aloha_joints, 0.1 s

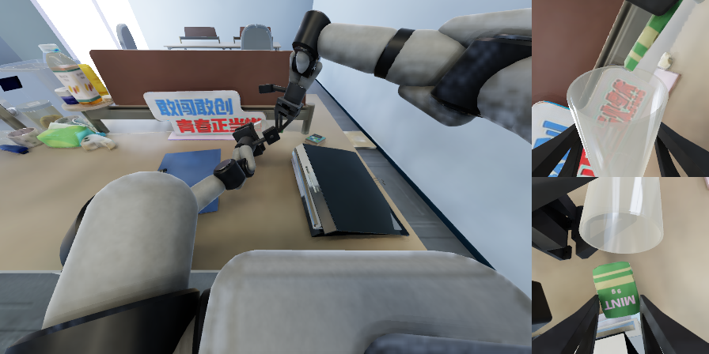R joints -86 16 -58 -73 27 71 -75, 540 13 133, -9 33 -94, 90 -38 -22, 34. L joints -10 49 -31 -143 -25 43 2, 568 101 100, 97 -22 -6, -16 -45 -88, 60. Torso joints 409. Base. Camera 64 62 383, 69 0 -72, 0 -100 0
[-0.167, 0.851, -0.540, -2.499, -0.443, 0.752, 0.029, 0.66, -1.501, 0.287, -1.010, -1.276, 0.470, 1.242, -1.308, 0.38, 0.409, 0.000, 0.000, 0.000]

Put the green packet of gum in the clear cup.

[-0.167, 0.851, -0.539, -2.499, -0.443, 0.752, 0.029, 0.58, -1.515, 0.205, -1.002, -1.172, 0.422, 1.232, -1.342, 0.31, 0.409, 0.000, 0.000, 0.000]
